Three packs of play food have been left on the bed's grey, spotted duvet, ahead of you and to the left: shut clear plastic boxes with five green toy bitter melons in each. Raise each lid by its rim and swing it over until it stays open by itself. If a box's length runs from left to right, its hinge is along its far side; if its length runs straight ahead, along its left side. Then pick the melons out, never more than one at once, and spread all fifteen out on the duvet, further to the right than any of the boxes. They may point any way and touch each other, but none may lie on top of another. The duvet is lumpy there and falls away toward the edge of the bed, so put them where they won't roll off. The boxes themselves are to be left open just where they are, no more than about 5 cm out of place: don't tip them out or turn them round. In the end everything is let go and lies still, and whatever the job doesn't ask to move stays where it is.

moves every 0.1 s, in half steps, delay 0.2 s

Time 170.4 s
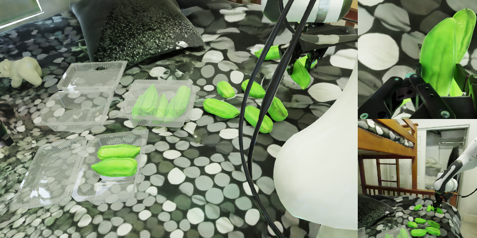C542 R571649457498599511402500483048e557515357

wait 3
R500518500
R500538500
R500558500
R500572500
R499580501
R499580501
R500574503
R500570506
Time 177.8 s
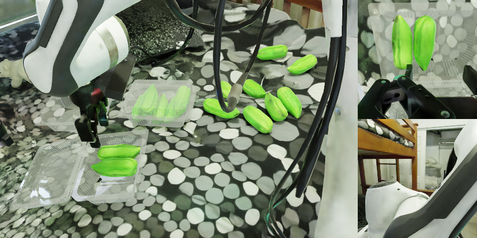C542 R437642394498600497493497400071e517511335

R521492513504496496500
R515492507504498496500
R514492506504498496500
R511492503
R508494503
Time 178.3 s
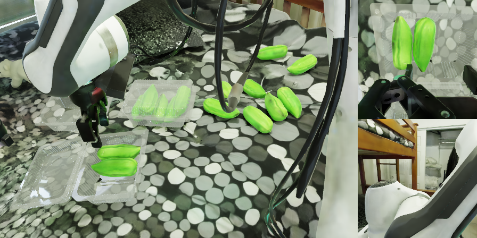C542 R438641395499600498496498400071e518511335

R507496502
hold
hold
hold
hold
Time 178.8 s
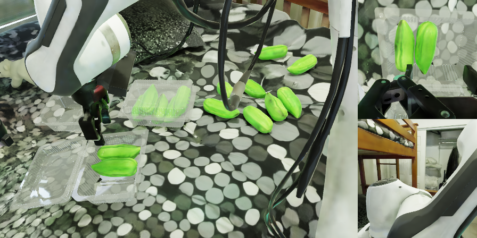C542 R440640395500600499497499400071e519510334

R496502499
R496502499
R496502499
R496502499
hold
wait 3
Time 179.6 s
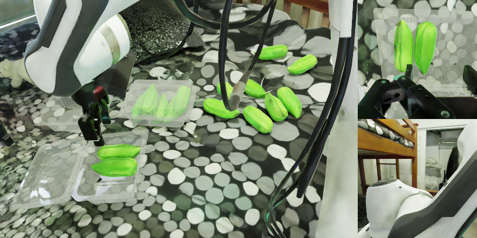C542 R440640395500600499496499400071e518510334

R493518498517502500493
R487534496533502499493
R479550487544504499495
R476558478548504501500
R473562478549504502500
R475562483549504502500
R473560487548504504500
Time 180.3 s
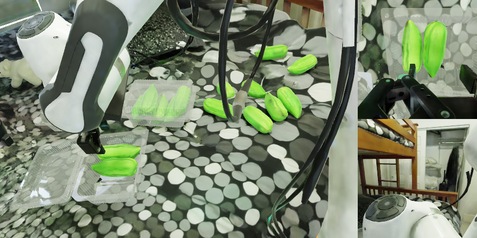C542 R438646394504597522494523403064e515511331

R472560488548504504500
R472570497534502503500
R472582505521500505500
R473588529511500503500
R477590551506498503500
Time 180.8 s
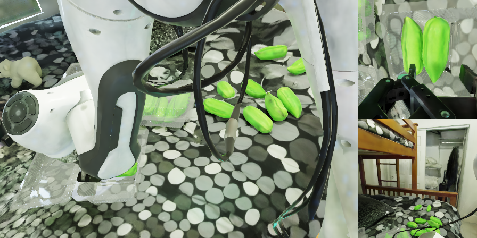C542 R436657390506587550492550414064e504516326

R479578553
R480566548
R478548535
R478536527
R480522520
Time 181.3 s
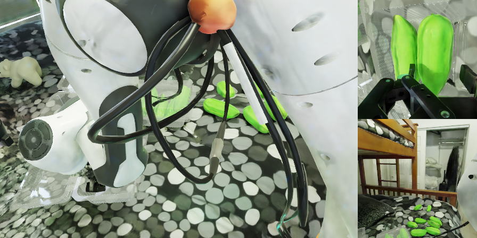C542 R436670395507585552492553416064e494525327

R481514515
R483510511
R484508510
R486508508
R486508508
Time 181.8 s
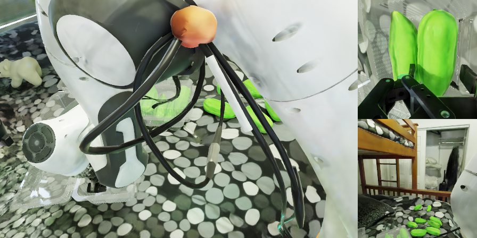C542 R435673397507585553492553416064e492528328

R489508508
R491506506
R496504501
hold
R499498499500500500460
